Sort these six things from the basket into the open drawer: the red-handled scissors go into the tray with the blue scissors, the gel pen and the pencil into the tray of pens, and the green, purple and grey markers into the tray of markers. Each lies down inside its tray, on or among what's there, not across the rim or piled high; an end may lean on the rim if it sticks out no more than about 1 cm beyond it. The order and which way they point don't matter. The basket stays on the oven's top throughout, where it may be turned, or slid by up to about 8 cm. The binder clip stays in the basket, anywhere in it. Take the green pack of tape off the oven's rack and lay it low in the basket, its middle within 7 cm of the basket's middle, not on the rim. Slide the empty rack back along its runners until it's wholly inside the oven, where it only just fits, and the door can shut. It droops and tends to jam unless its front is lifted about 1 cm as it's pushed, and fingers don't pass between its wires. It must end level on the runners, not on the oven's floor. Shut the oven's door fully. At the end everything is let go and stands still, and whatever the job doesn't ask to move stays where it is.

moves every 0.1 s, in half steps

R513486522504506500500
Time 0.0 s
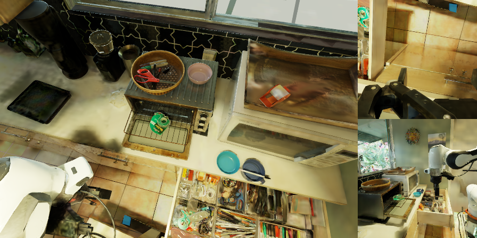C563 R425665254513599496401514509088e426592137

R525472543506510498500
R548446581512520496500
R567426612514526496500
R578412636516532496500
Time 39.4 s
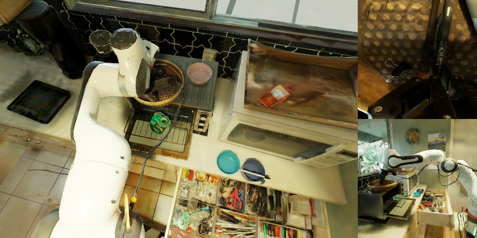C563 R462655374504593537404514476011e450610231

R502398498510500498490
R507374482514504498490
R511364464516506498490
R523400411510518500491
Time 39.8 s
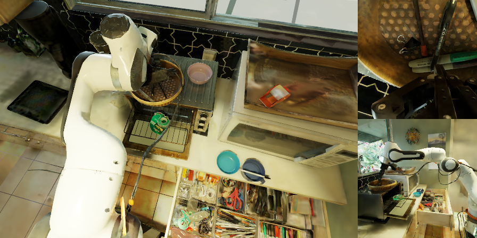C563 R463638375506589544404516480000e449608228

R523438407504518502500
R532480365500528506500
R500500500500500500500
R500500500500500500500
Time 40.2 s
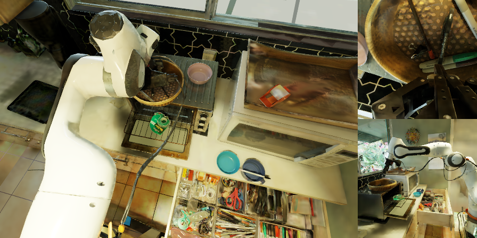C563 R467632366509589545402516489000e448600219

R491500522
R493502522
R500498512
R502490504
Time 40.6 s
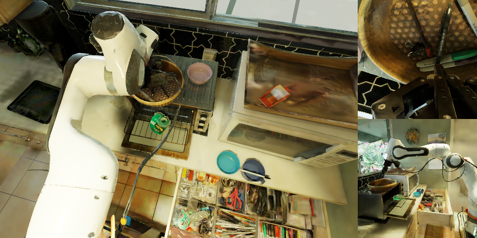C563 R466633369508589545402516488000e448601221

R504486500
R502486498
R500490496
R500496494
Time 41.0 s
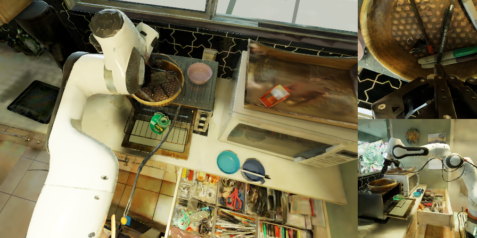C563 R466632369509588546402516488000e448602222

R498500494
R498502496
hold
hold
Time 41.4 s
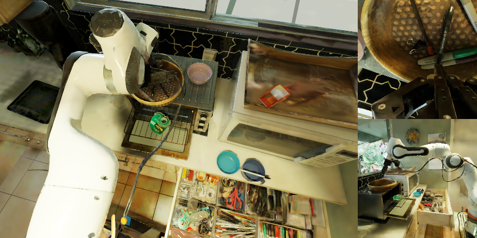C563 R466632369509589546402516487000e448602222

hold
hold
R498504498498500504524
R498510498496500506524
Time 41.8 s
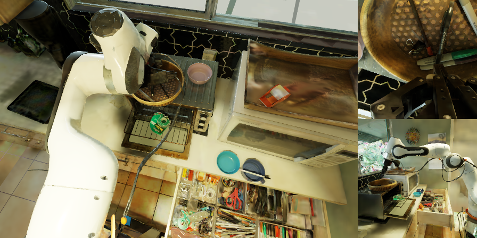C563 R466632368509589545402516487007e448602222

R494520498492502514521
R490530500487504520513
R488534504487504524500
R488532508487504526500
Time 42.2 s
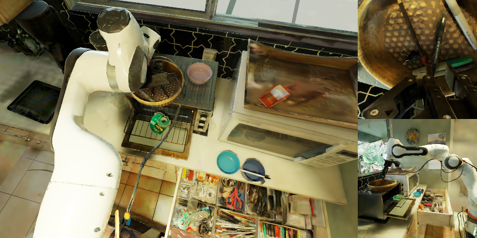C563 R465636366504592538401509486025e449604224

R490524510491504522500
R492514512495504518500
R494506512500504514500
R492500510500504510500
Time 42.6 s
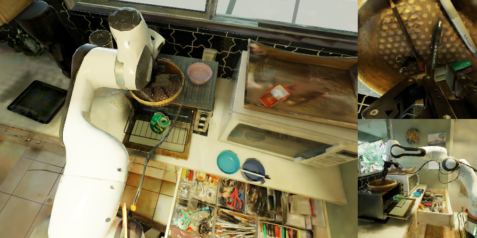C563 R465639367499594535401504487025e451608228

R492498508502504508500
R492498506502504508500
R492500506502504508500
R496500506502504506500
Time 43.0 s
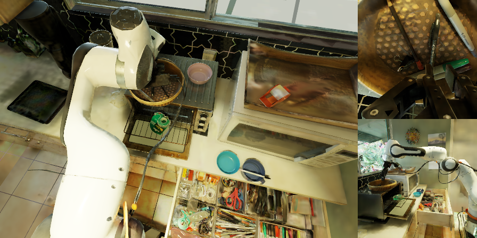C563 R464639367497594535401501487025e451608228

R498500504
hold
hold
hold
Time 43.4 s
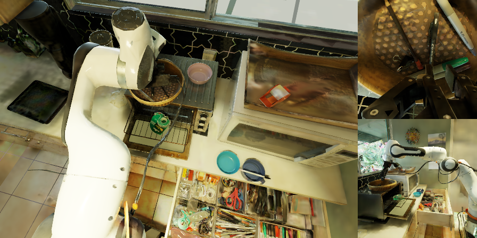C563 R464639367496594535401500488025e451609229

hold
hold
R500524512500496500500
R497548520498494500500
R497570530498492500500
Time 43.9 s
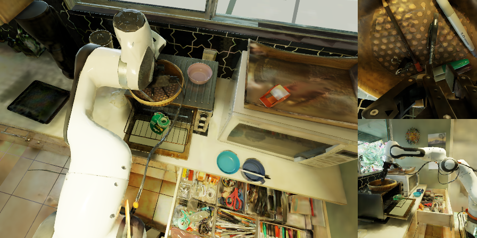C563 R463642368495594534401499488025e451610230

R497582534498490500500
R497574532500490498500
R497562526500490498500
R498544516502492496500
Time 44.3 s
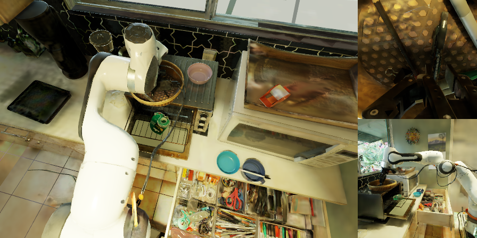C563 R463654373493594533401497487025e452614233

R498532510502492496500
R498518504502494496500
R498510498500494496500
R498506496500494496500
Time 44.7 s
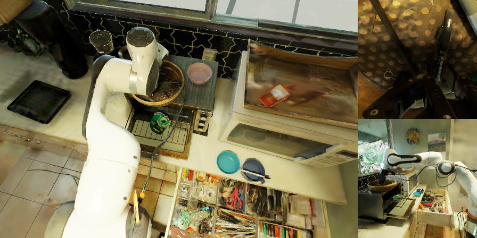C563 R463656374493594534401497487025e453615234

R498504496500494494500
R498504496500494496476
R498504496500494494476
R498504496500494496478
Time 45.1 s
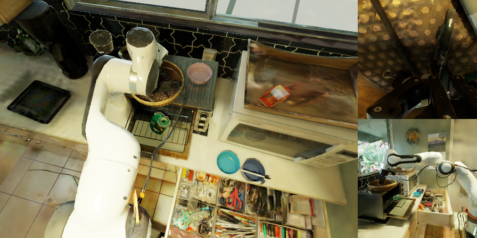C563 R463656374493594534401498485012e452615234

R500504494500496496487
R500504492498498496489
R502504492498498498489
R504504492498500498489
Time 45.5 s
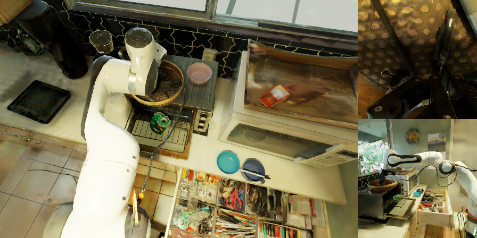C563 R462656374493594534401499483011e452614233

R504504494
R504504494
R504504496
R502504498
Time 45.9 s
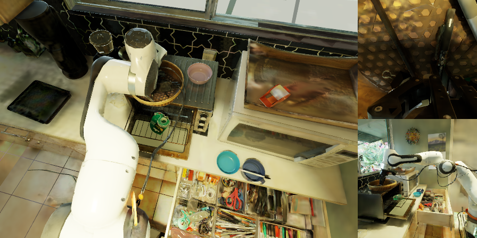C563 R462656374494594534401499483011e452613233

hold
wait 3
R500484502
R500466502
R502426502508500498490
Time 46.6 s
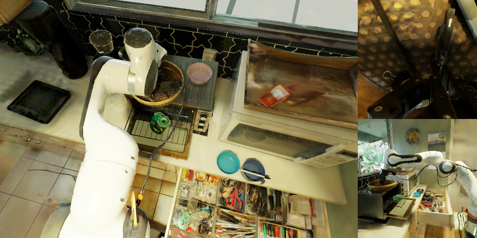C563 R463656373494594534401500484011e452613232

R502388504516500498490
R506362484522506499490
R511352464524510499490
R523394413518524503490
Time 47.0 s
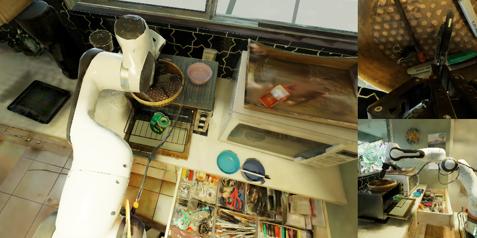C563 R464639372497590543401503486011e451607227

R519440411508524504490
R528482369502534506490
R531506341498540508490
R535518313498548510490
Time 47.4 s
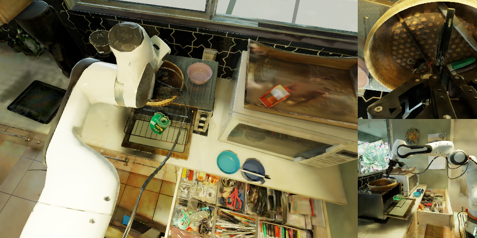C563 R471636357501590544400501501011e448594210

R540522295496552510490
R540526289498554508490
R546534297498554508490
R550542307500554508490
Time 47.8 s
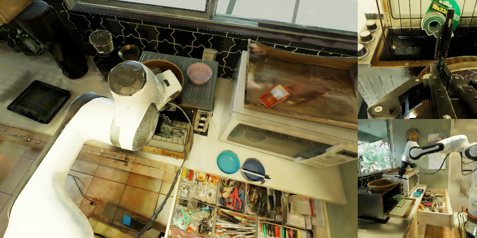C563 R481641328509592538404498527011e441585188

R559552324500554508490
R569558338500552506490
R576564356502552506490
R584568368502552506490
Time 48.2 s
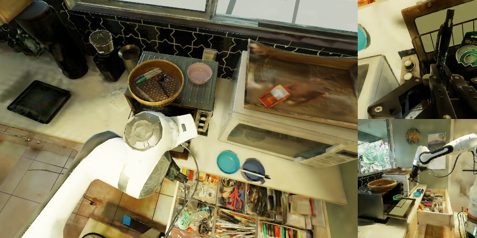C563 R494653302514594532414495552011e434583172

R590570379502552504490
R595570385500550504490
R599568389498550502490
R603568393498550502490
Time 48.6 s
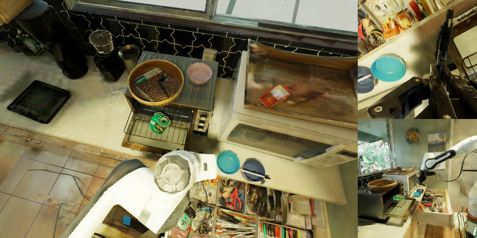C563 R510668281517595526431493572011e432583167

R607568397498550500490
R609568399498550500490
R613574405496550500490
R617580411496550502490
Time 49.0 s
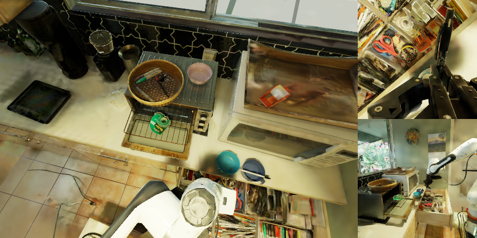C563 R525681261520596519452493587011e433583168

R622588422496550502490
R628596430494550502490
R632604436494550502490
R634610442494550502490
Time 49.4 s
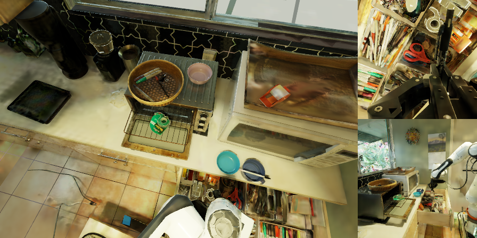C563 R541698245521597511476494597011e442584174

R638616450494550502490
R643618456494550504490
R647622464494548504490
R651628466492548502490
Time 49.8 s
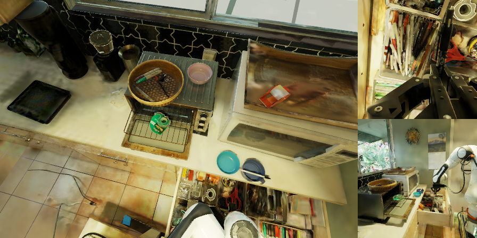C563 R556717232518598503502497600011e459588184

R641644476494542502490
R629658484494536500490
R598670503496524500490
R573676520498514498490
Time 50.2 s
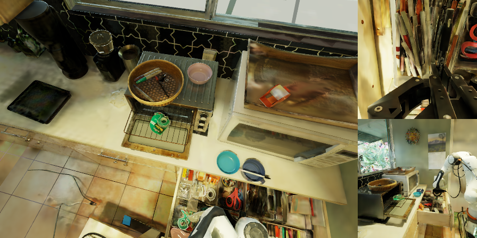C563 R568740224517599496518501598011e477598194

R553654534500508498490
R543628539
R541588541
R539558543504502496490
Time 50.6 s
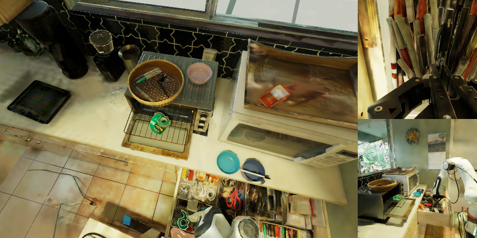C563 R570758223516599494520503598011e488609201

R535530545506502496490
R531512543506502496490
R529504543506502498490
R527500543506502498490
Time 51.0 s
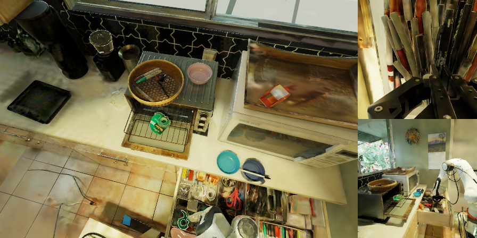C563 R571762223517598494520502598011e490612203

R525502541506502498490
R523502541
R519504535
R513504522
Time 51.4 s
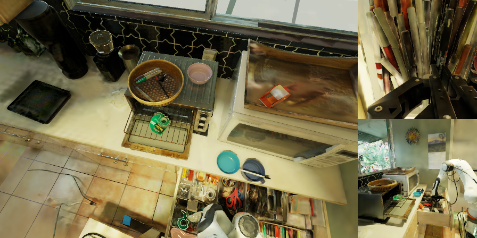C563 R574761228518598496520500598011e491613203

R508504510
R504502500
hold
R496500496
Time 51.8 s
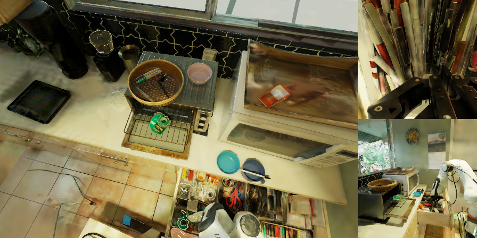C563 R575762229518598497521499598011e492614203

R496500498
R494500498
R494500498
R496500498
R496500498
R496500498
R496500498
R496500498
R496500498
R496500498
R496500500
R496500500
R496500500
R496498500498500500514
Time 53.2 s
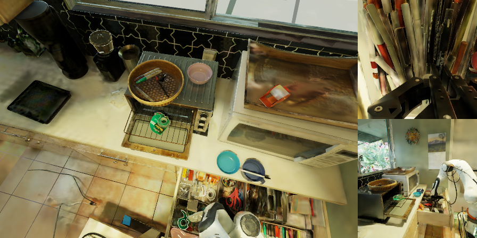C563 R575762228518598497521500598011e492614203

R496498500498500500513
R498496500500500500513
R500496500500500498505
R504476502
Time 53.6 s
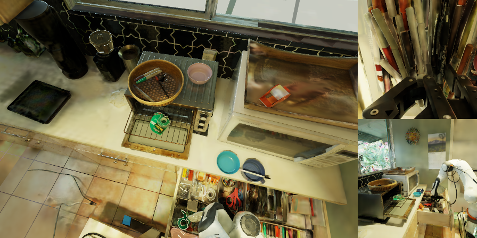C563 R574762228516599496521501598024e492613203

R508454502
R510414502
R510376502
R500336504500496496500
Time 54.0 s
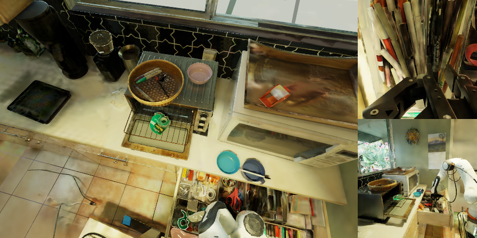C563 R575754229516599496522500598024e488609201

R488310506500490496500
R455308519500476496500
R429314530502464494500
R403330543504452494500
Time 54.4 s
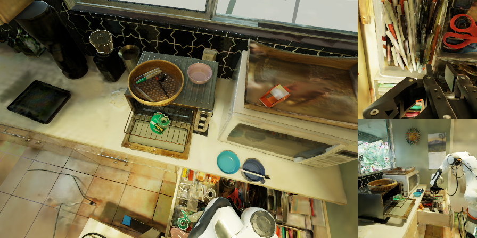C563 R571728234518598498512499599024e474596194

R386344551504444492500
R378354556504440492500
R376358558506440492500
R378360562506440492500
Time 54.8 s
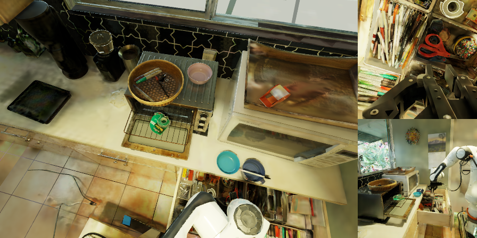C563 R555707245519598505483498599024e456587184

R380364569508438492500
R382368577508438492500
R384372581508438492500
R385380587508438492500
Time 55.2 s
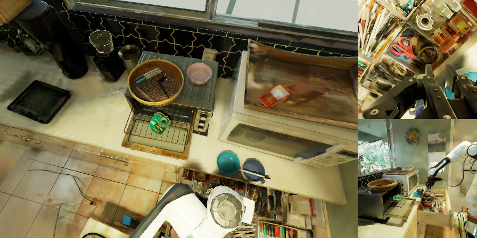C563 R536689258519597514454496589024e441583175

R387384593510440492500
R389392599510440492500
R393394607508440492500
R399394613508440492500
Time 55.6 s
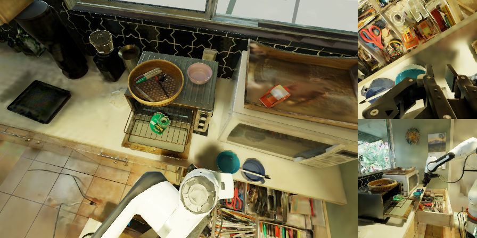C563 R517674272516596522429496570024e434583168

R402394619508440492500
R404396621508440494500
R406396623508440494500
R408398627508438494500
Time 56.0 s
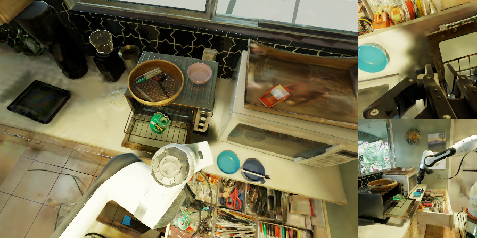C563 R500660289511595529411496546024e433583167

R412400635508438494500
R420408648508438494500
R425414658508438494500
R439424672506436494500
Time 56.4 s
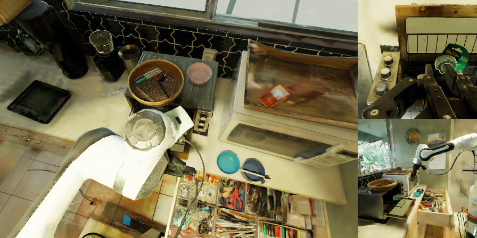C563 R484647307504594534401498516024e436583173

R451432685506436496500
R472448699506436496500
R490460710508436496500
R504474716508438496500
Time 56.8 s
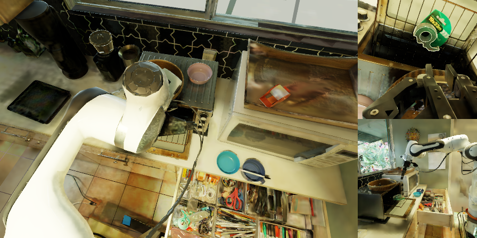C563 R476640327496593535401500488024e442585189

R510482720508440496500
R512488700508446496500
R515488683510454498500
R518474647514466498500
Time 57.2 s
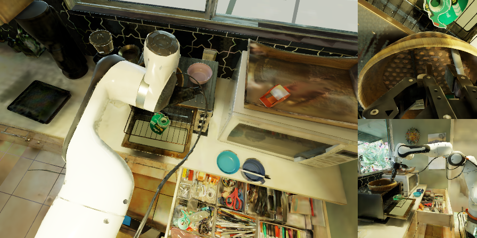C563 R475645353486594531408500460024e452598216

R521458615516476496500
R520454575514486496500
R515466548510492496500
R513478534508494496500
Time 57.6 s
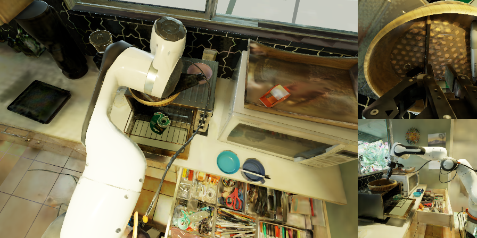C563 R476641361484593533411501454024e456608226

R511484526506496496500
R511488522506496496500
R511490520506498496500
R511492518506498496500
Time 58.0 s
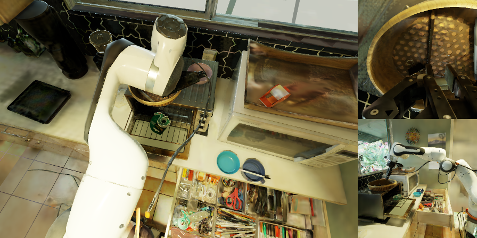C563 R476640363484592534412502453024e456610228

R508492512
R504494508
R502494504
hold
